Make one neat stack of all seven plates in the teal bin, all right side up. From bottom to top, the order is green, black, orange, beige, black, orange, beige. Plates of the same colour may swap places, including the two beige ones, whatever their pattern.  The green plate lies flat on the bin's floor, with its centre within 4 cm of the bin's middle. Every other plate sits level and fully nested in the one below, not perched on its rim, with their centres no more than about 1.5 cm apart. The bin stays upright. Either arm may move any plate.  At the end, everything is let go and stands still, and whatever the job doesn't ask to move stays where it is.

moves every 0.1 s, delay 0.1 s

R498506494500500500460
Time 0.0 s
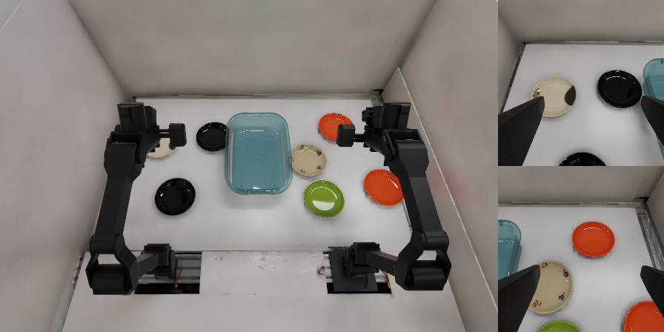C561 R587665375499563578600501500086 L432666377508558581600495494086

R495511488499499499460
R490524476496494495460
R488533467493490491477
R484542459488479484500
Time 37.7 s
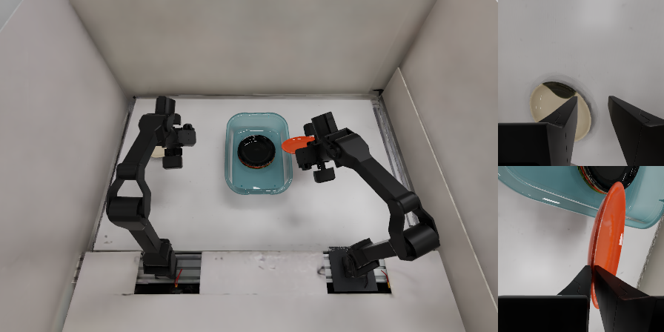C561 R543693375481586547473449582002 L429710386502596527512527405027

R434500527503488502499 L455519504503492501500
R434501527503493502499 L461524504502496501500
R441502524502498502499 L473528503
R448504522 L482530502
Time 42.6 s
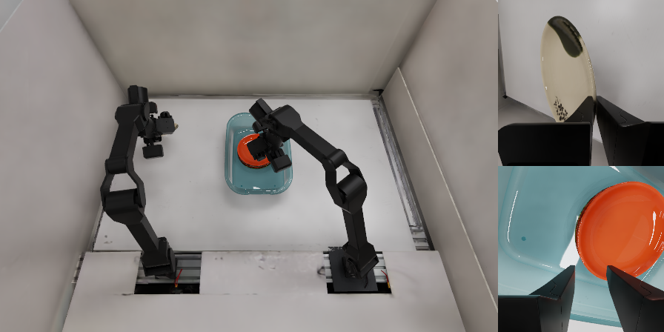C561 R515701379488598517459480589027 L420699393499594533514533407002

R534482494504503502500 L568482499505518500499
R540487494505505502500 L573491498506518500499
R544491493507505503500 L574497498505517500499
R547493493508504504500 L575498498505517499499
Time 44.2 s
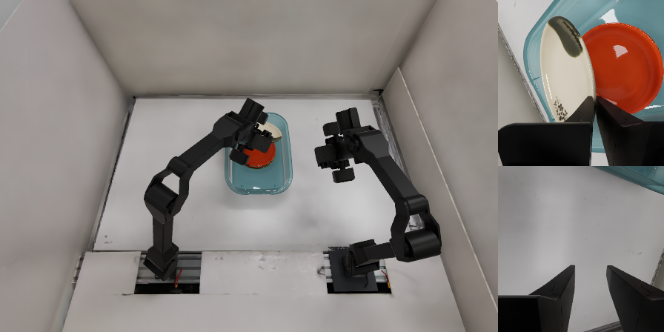C561 R565693371488591540482458589027 L505702389527588538455547424002

L501497501
L501497500
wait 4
L497505497
L494511493
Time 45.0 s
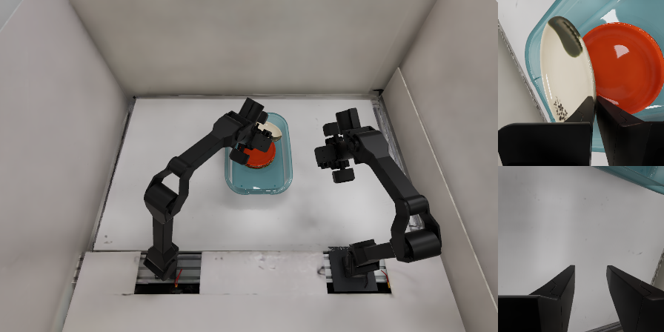C561 R565693371488591541482458589027 L505702389528588538455547424002

L493515491
L493518490
L493519491498499501499
L494519491496500502499
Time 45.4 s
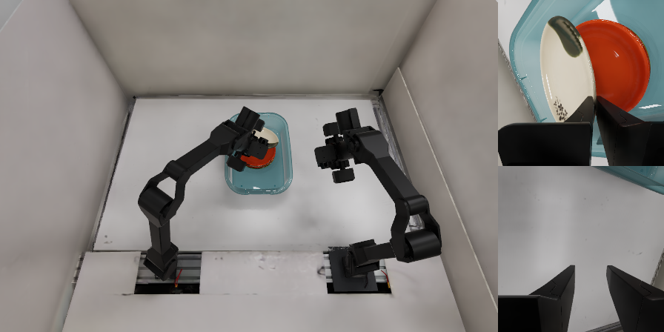C561 R565693371488591541482458589027 L501709385527589538455546423002

L495518492493500504499
L496519491490500506499
L496519493489500506499
L496522492488500507499
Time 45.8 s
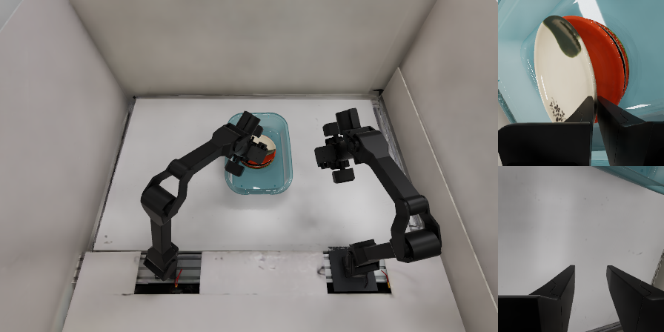C561 R565693371488591541482458589027 L500715382522593530454537419002

L497521493489500506498
L497520495489500506498
L498517496490500505497
L499515497492500505496
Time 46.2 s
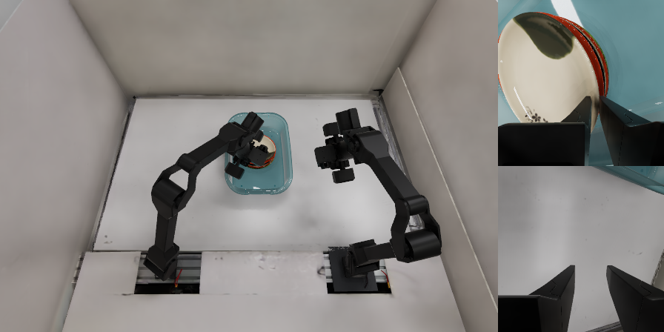C561 R565693371488591541482458589027 L498722380514598516451521415005

L499512498494500504495
L499510498495500503495
L499506498497500502495
L499504499
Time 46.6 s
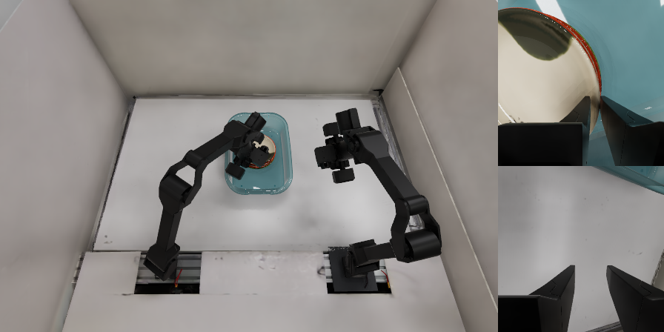C561 R565693371488591541482458589027 L498726379510599509451512414006

L500503499499501500517
L499503499499500500517
L500503499499500500515
L500501499
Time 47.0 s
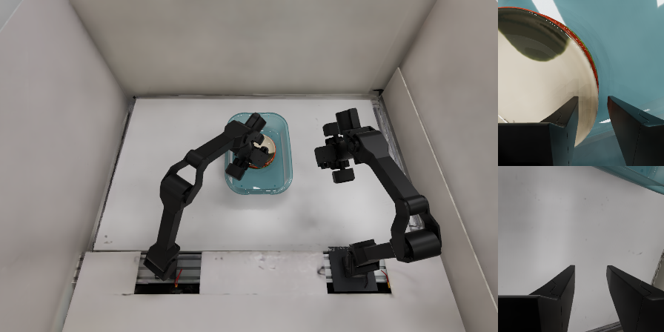C561 R565693371488591541482458589027 L498727379510599507451511414024

L500493500500500500504
L499486500500500500505
L500470500
L500461500
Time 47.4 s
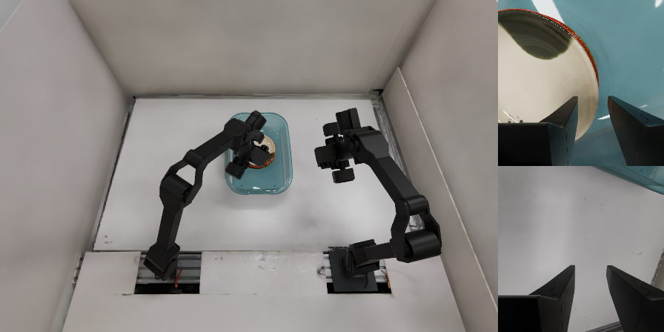C561 R565693371488591541482458589027 L498722379510599507451511414026

L497453498502500499500
L493450495504501498500
L479459490508501495500
L469470486512500493500
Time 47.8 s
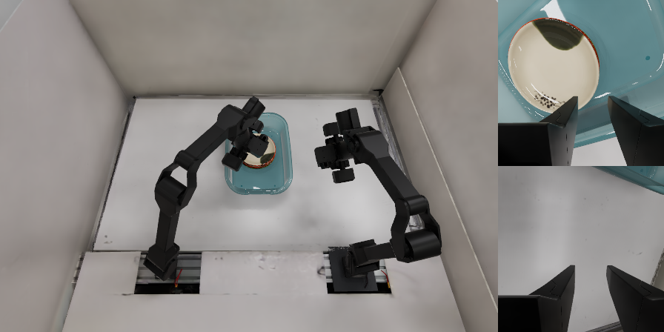C561 R565693371488591541482458589027 L494703377513598512450517415026

L461484483513497493500
L459493481512495494500
L468499485507497497500
L479500490503499498500
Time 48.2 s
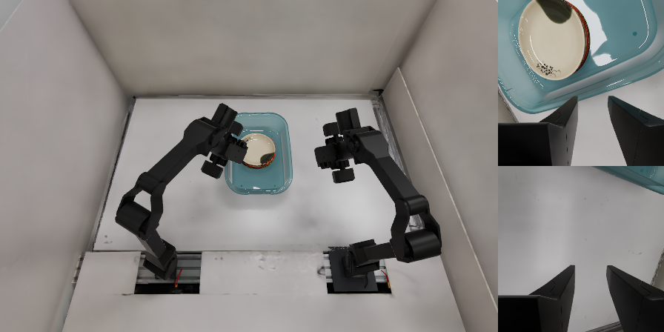C561 R565693371488591541482458589027 L479699371519594527456533416027

L491499495
L497499498
hold
hold
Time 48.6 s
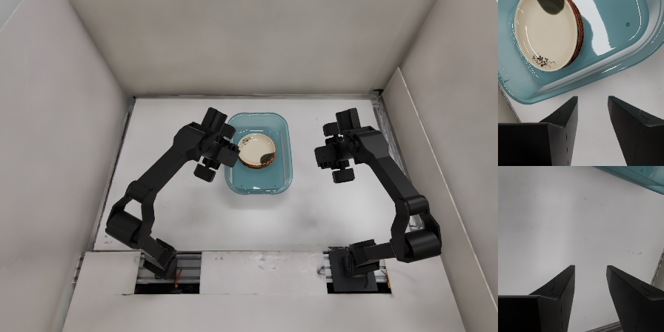C561 R565693371488591541482458589027 L477699369520594528456534417027

hold
hold
hold
hold
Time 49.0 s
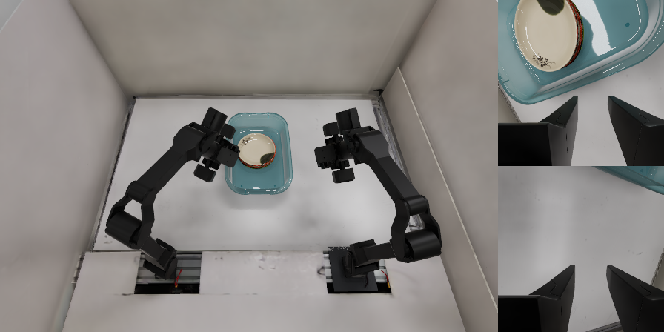C561 R565693371488591541482458589027 L477699369520594528456534417027

hold
hold
hold
hold
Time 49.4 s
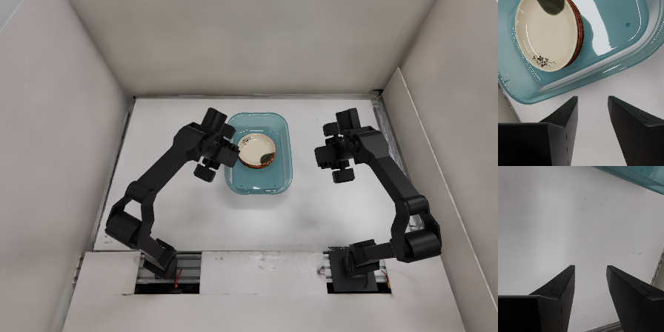C561 R565693371488591541482458589027 L477699369520594528456534417027

hold
hold
hold
hold
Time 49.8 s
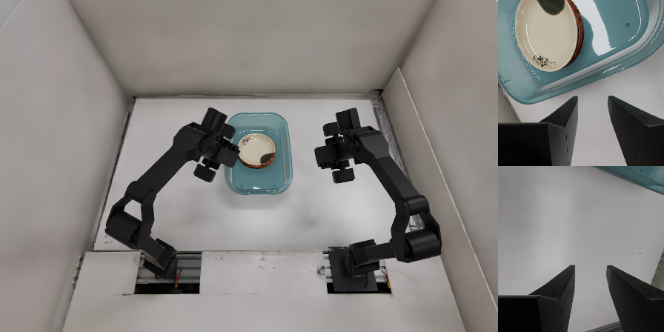C561 R565693371488591541482458589027 L477699369520594528456534417027

done
